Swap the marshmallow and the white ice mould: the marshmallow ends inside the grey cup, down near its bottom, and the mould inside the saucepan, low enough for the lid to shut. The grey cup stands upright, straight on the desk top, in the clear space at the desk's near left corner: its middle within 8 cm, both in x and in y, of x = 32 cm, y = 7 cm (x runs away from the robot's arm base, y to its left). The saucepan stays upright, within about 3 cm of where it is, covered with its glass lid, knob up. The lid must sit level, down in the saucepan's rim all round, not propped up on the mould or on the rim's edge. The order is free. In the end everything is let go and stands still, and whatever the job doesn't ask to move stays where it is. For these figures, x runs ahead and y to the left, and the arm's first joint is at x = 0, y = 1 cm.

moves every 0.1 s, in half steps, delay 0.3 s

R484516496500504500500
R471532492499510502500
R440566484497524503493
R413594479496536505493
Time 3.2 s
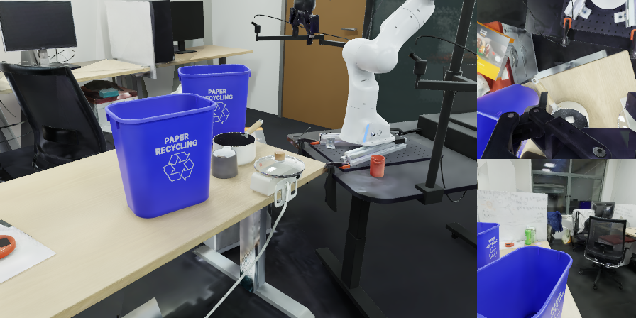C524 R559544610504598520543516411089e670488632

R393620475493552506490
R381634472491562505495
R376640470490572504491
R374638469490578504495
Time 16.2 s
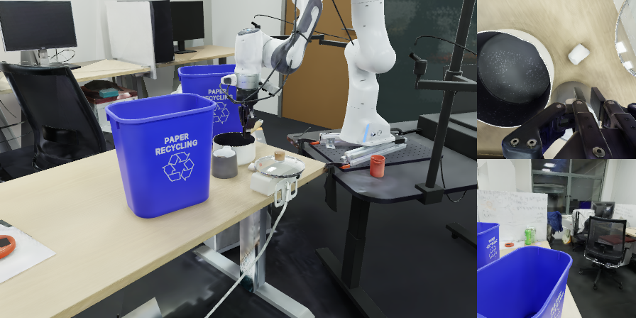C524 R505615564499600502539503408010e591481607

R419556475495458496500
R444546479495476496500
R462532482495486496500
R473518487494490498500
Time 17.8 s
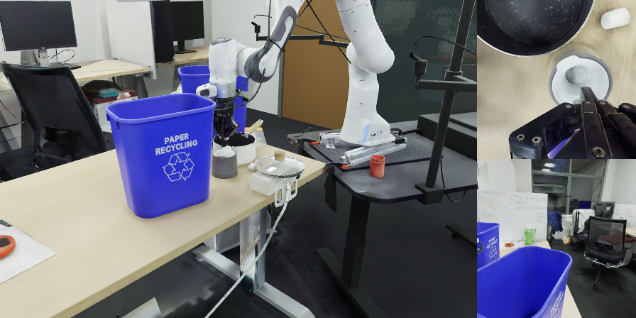C524 R488623560501600500572499431000e575491607

R501496503
R502496501
R503496503
R503496503
R504496502
R504498502
R504498502
R504500502
R504500502
R504502502
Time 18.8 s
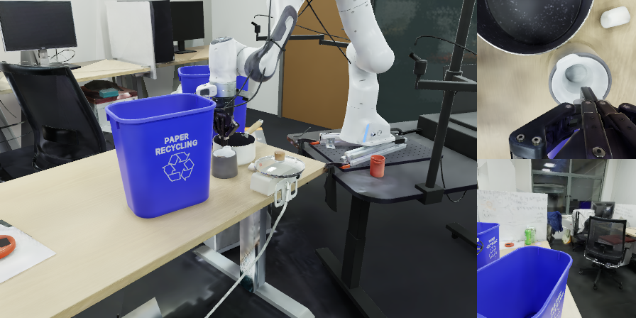C524 R488622560500600500572500431000e575491607

R499520502
R493536501
R489556500
R484574496
R483582493
R482584490
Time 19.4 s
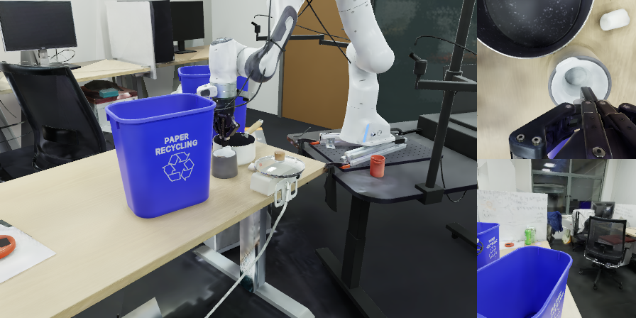C524 R489624561502600500572499431000e574492607

R482572490500498506500
R482558490500498506500
R480544490500498506500
R480532490499500508500
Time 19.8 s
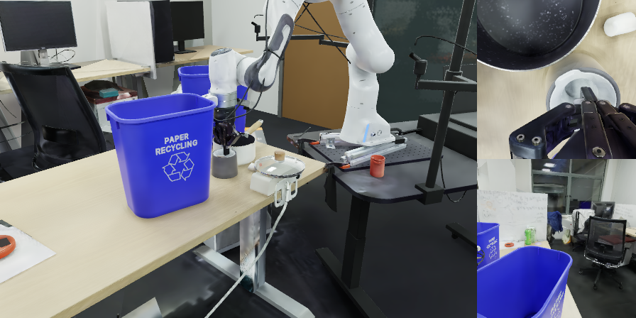C524 R491634562504600500572497431000e570495606

R480526492501500509500
R482524492501500507500
R484522491501500507500
R482520490500500506500
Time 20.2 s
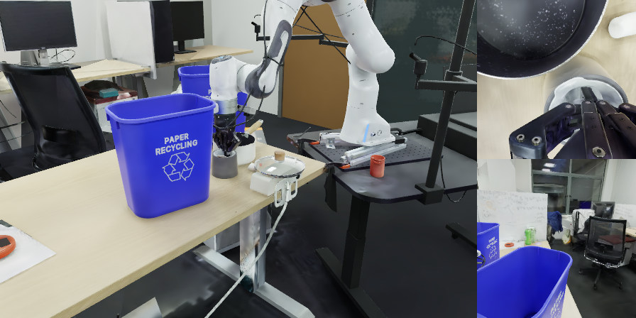C524 R491637562503600500572497431000e568497605

R482518490500500506540
R482518490500500506540
R482518490500500506540
R486518492500500504537
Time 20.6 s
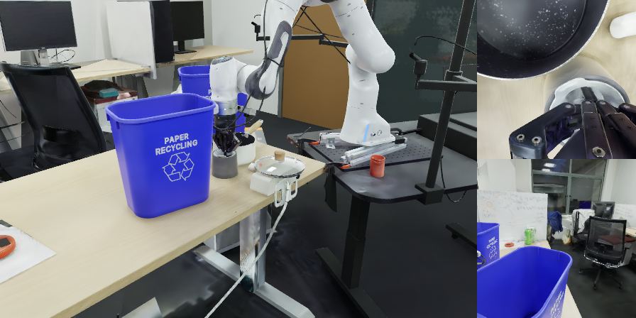C524 R491637562503600500572498431004e568497605

R488518493500500504535
R490518494499500502535
R492518494499500502535
R493518495499500502535
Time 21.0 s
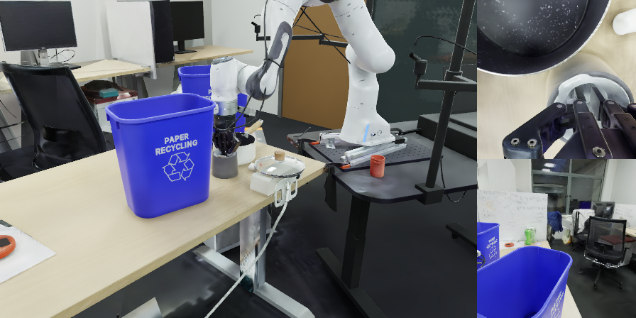C524 R489638561501600501572500431015e568497605

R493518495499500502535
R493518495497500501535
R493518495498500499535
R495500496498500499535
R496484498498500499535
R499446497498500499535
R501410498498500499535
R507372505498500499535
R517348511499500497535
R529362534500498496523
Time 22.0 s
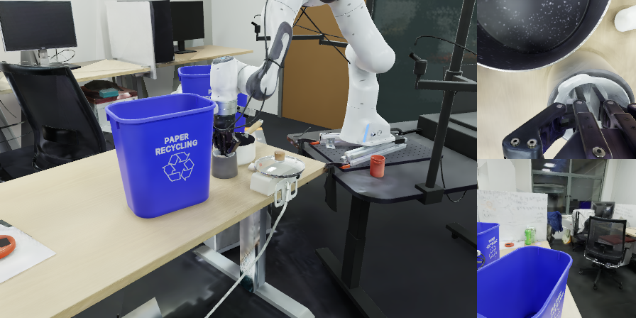C524 R488635561499600500572501431015e570495605

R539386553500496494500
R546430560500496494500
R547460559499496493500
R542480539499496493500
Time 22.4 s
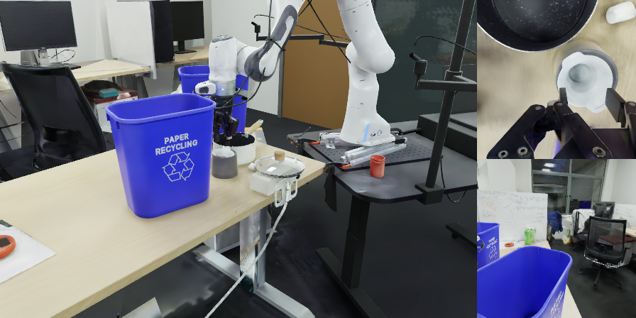C524 R486617562497600501571502430050e577489607

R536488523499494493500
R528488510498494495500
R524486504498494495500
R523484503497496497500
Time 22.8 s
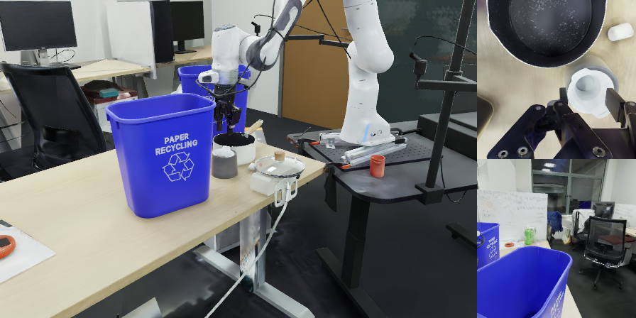C524 R489614569498600501571502429050e582485609

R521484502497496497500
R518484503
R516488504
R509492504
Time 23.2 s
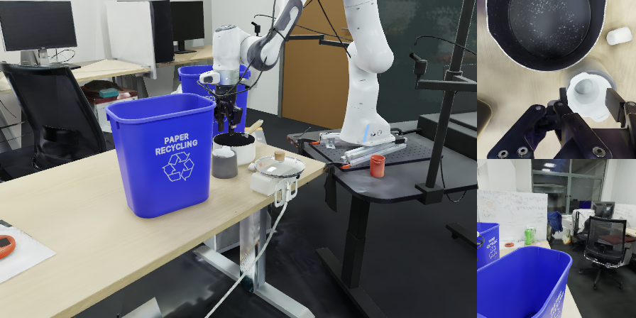C524 R490614569499600501572501430050e583485609

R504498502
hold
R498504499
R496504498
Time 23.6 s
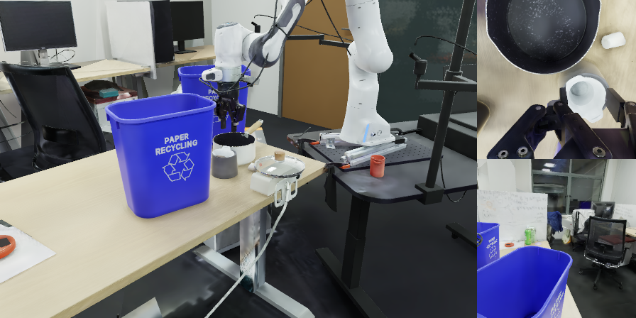C524 R492612570500600500572500431050e585483610

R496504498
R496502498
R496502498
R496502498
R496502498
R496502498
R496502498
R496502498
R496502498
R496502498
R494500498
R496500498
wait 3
